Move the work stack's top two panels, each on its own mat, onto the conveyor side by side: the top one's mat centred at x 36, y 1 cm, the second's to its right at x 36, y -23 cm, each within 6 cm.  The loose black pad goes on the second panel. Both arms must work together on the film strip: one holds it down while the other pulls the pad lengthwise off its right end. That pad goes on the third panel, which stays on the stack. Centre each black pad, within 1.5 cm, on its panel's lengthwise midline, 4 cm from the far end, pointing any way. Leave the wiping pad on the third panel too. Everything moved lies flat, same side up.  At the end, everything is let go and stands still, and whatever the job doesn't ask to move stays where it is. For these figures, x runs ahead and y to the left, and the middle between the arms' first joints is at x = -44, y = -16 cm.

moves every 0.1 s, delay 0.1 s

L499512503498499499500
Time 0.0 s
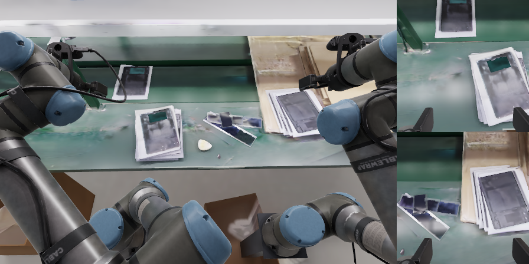C558 R593633375497587550600502503088 L414639373503589545600498498088

L499543510493497496500
L503587516486494494500
L514625515480492493500
L529648504476490495500
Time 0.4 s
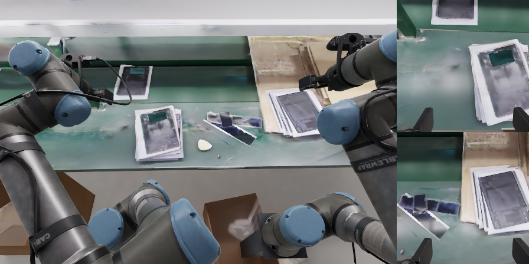C558 R593633375497587550600502503088 L415658377505593535600494503088

L523599498484494497500
L529596485484494500500
L531592474485494503500
L541610462481493504500
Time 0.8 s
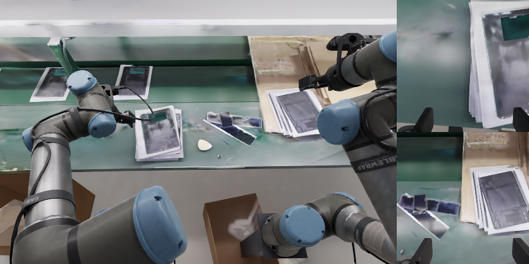C558 R593633375497587550600502503088 L424698375505599514599493514088

L526568469488496504500
L512530484495498502500
L502507496
hold
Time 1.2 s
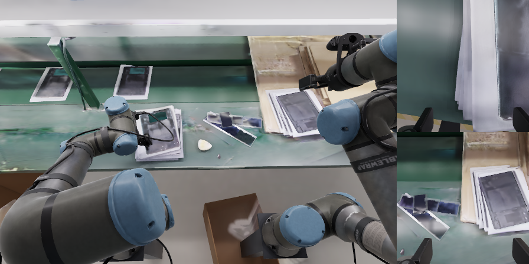C558 R593633375497587550600502503088 L433722365500600500598500519088

hold
hold
R500500500500500500460 L500500500500500500460
R500500500500500500460 L500501500500500500460
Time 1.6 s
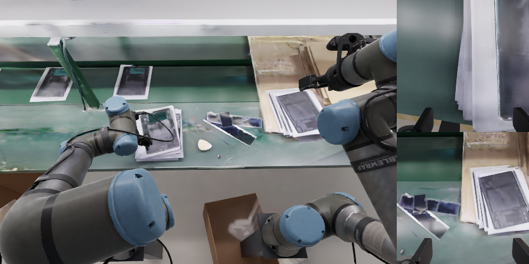C558 R593633375497587550600502503087 L433722365500600500598500520087

R500500500500500500460 L501501500500500500460
R500500500500500500460 L501502500500500500460
R500500500500500500474 L501502499500500500460
R500500500500500500481 L501502498500500500460
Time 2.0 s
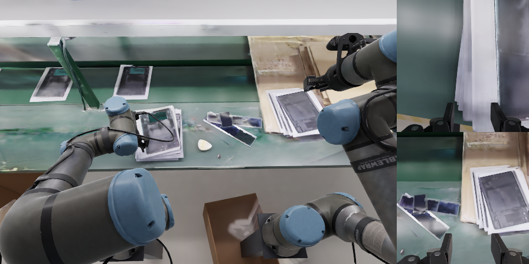C558 R593633375497587550600502503041 L433722365500600500598500520037

R500500500500500500494 L501502498500500500471
L501502499500500500486
L501503500
L501503500
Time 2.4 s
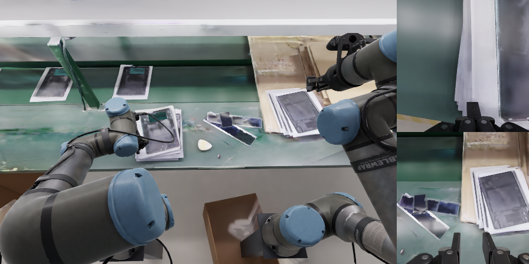C558 R593633375497587550600502503028 L433723365500600500598500520000

L501503499
L501503499
L501503499
L501503500
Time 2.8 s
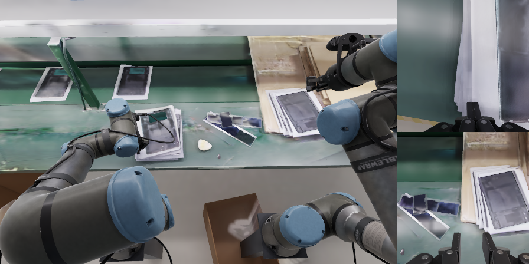C558 R593633375497587550600502503028 L433724365500600500598500520000

L501503499
L501503499
L500503499
L500503500
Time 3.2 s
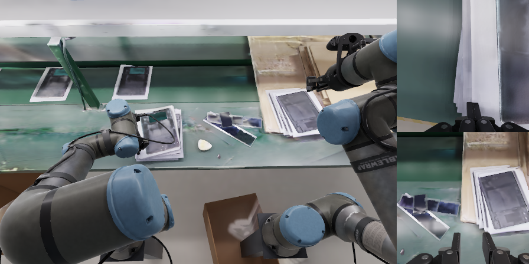C558 R593633375497587550600502503028 L433725365500600500598500520000

L500503500
L501503499
L501503499
L501502499
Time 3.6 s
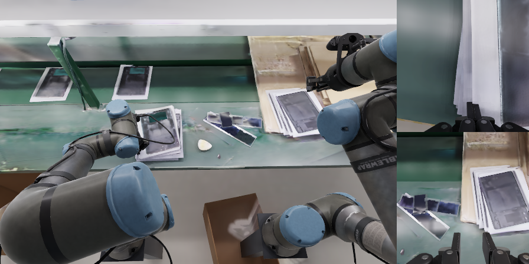C558 R593633375497587550600502503028 L433725365500600500598500520000

L500500500
L500500500
hold
hold
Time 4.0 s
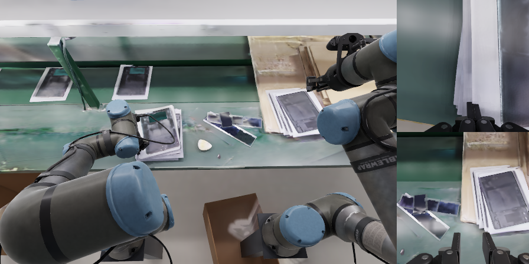C558 R593633375497587550600502503028 L433725365500600500598500520000

L500501500
L500502500
L500503500
L500504499
L500504499
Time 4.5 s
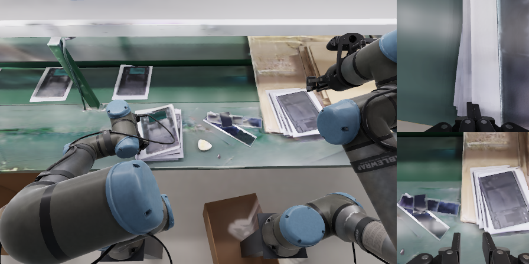C558 R593633375497587550600502503028 L433726365500600500598500520000

L501503499
L501502499
hold
hold
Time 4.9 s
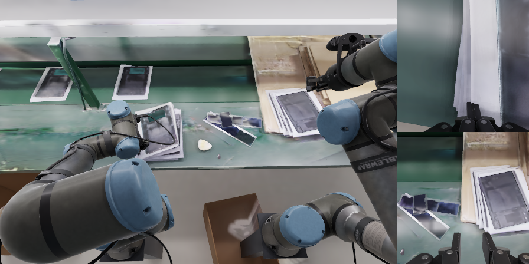C558 R593633375497587550600502503028 L433727365500600500598500520000

R496502502499499501500
R485506508497497502500
R469514516494494505500
R452521523492491507500
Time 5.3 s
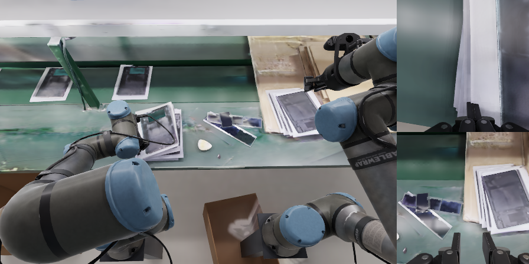C558 R590635377494588548600504505028 L433727365500600500598500520000

R437529528489488510500
R423535531486486512500
R413542532484484515500
R406548530482483517500
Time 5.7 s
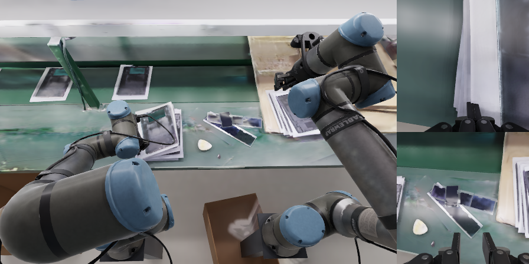C558 R567645388476591533597519518028 L433727365500600500598500520000

R402553526481483518500
R400556522479483519500
R401558516479484520500
R405559511479486521500
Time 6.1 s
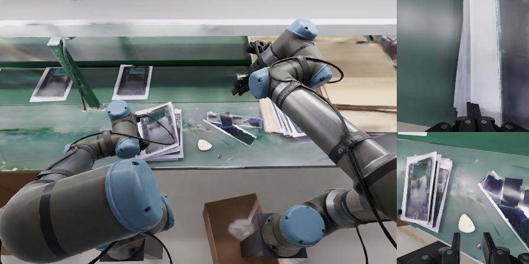C558 R532665398450587504584546529028 L433727365500600500598500520000

R411560506479487521500
R419559502480489520500
R428557498481490519500
R438553495482493518500
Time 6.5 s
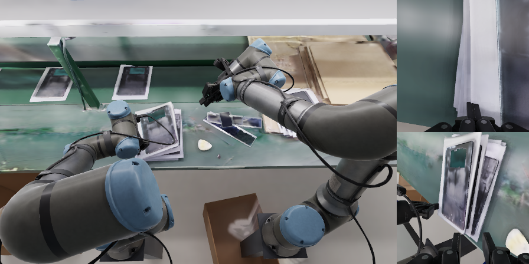C558 R504684401433571477565571527028 L433727365500600500598500520000

R448547494483494516500
R459541493485496514500
R468534494488496511500
R478526495491498509500
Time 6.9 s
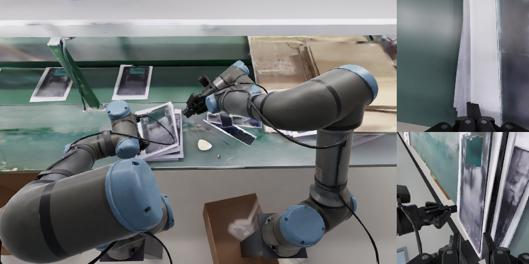C558 R483703400422546458545588513028 L433727365500600500598500520000

R486515497495499505500
R494507498498500503500
R498502499
hold
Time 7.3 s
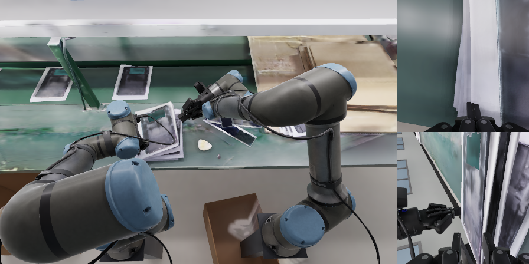C558 R479708399419538455538592509028 L433727365500600500598500520000

hold
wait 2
L501502499
L501503499
L501503499
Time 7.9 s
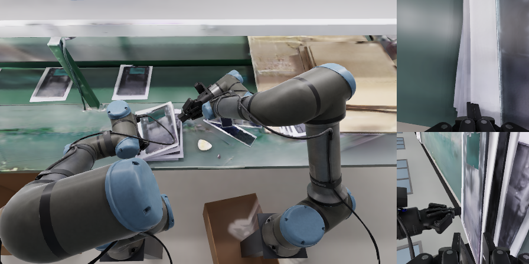C558 R479708399419538455538592509028 L433727365500600500598500520000

L501502499
hold
hold
R495502497499500501500
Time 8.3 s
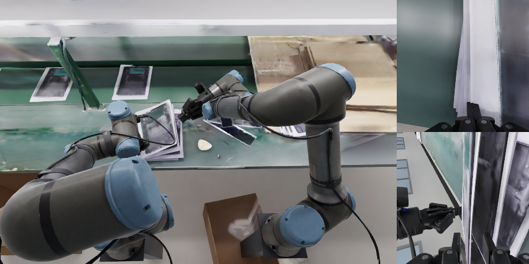C558 R479708399419538455538592508028 L433727365500600500598500520000

R490504495497500503500
R487507492496501504500
R489506493496501503500
R489505492
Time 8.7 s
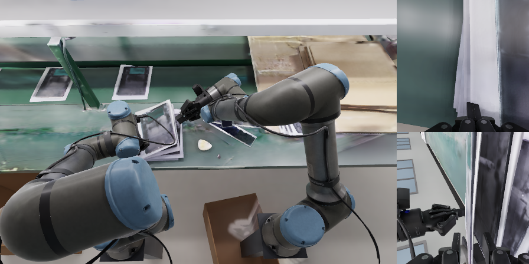C558 R475710397418533454535594506028 L433727365500600500598500520000

R487504492
R486504491
R490503493
R490502493
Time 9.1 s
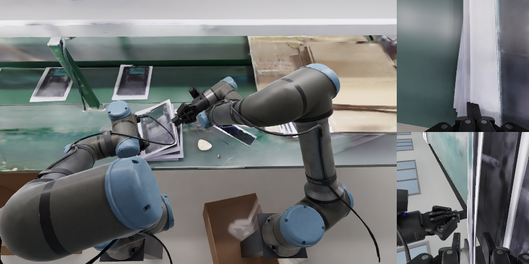C558 R471711395417532454534594504028 L433727365500600500598500520000

R489502493
R486503491
R491502494
R496501497500500500472
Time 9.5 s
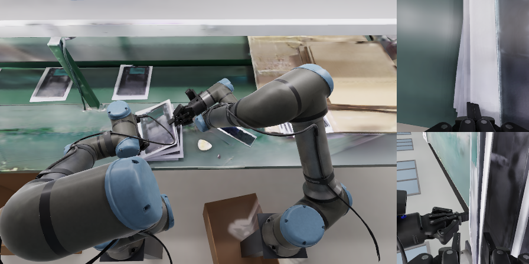C558 R467711393417532454534594504028 L433727365500600500598500520000

R500500499500500500472
R500500499500500500473 L501499499
R500501499500500500490 L501498499
R500500500500500500492
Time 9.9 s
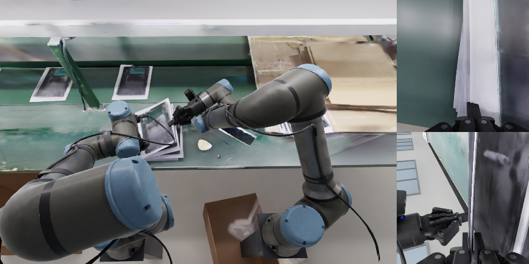C558 R466711392417532454534594504009 L433727365500600500598500520000

R500500500500500500492
R500497500500500500492 L498494500
R500494500 L496488499
R500491500 L494484499
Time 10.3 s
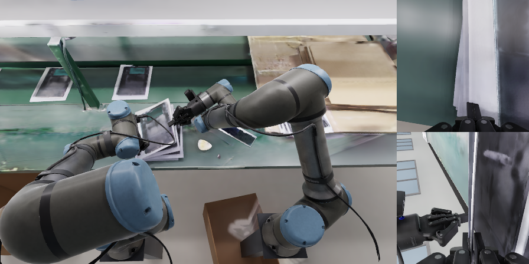C558 R466711392417532454534594504008 L433726365500600500598500520000

R500491500 L494484499
R500491500 L494484499
R500491500 L494483498
R500490500 L494483498
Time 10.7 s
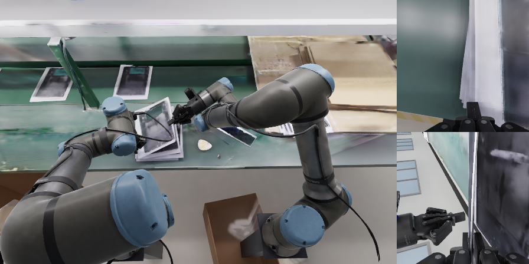C558 R466709392417532454534594504008 L431721364500600500598500520000

R500492500 L495486499
R500481500 L490471498
R499469500 L485455496
R499457500 L480440494
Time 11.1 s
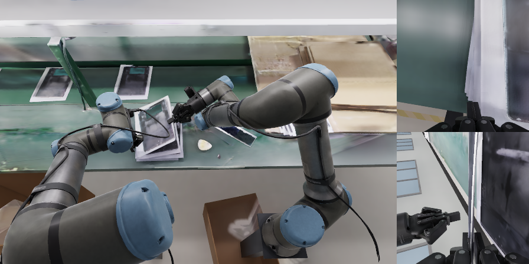C558 R466704392417532454534594504008 L428713363500600500598500520000

R499456501 L480440493
R500471501 L486461496
R500486501 L493483499
R500498501
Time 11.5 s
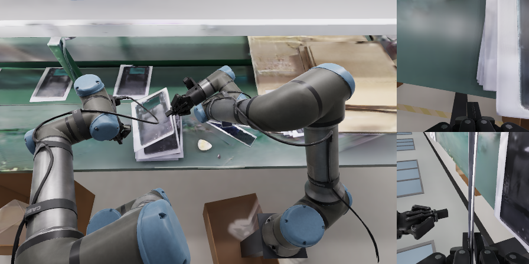C558 R466692392417532454534594504008 L422695362500600500598500520000

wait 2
R499499504
R497501514
R494504529500501500492
R491509545500503500492
R490512558500504500492
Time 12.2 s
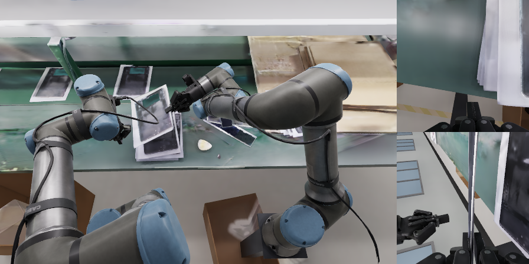C558 R465692399417532455534594505008 L422695362500600500598500520000

R490515568500504500492
R493518575500504500492
R496521579500505500492
R500524581501505500492
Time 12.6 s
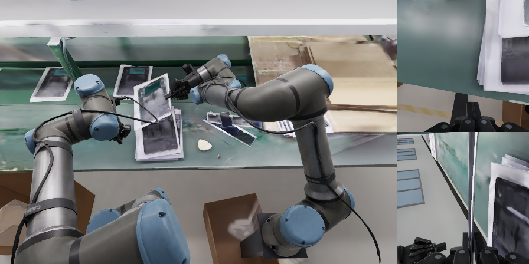C558 R462697423415532459534594503008 L422695362500600500598500520000

R505527580501505500492
R510529577501505500492
R514529571500505500492
R516528564500505500492
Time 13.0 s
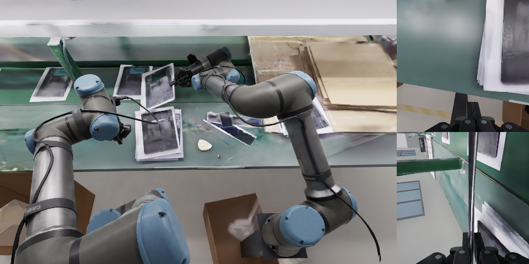C558 R465705452412533465534594502008 L422695362500600500598500520000

R518527555500504500492
R519525546500504500492
R517521537
R514517527500502500492
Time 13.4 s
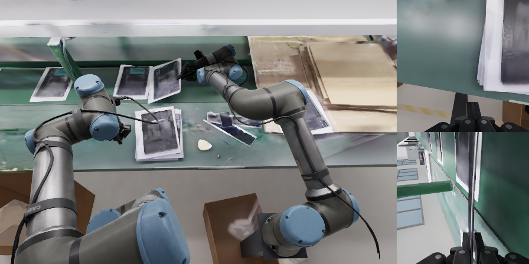C558 R472714471410533470534594501008 L422695362500600500598500520000

R509511516
R504507506
R501503501
R501503500
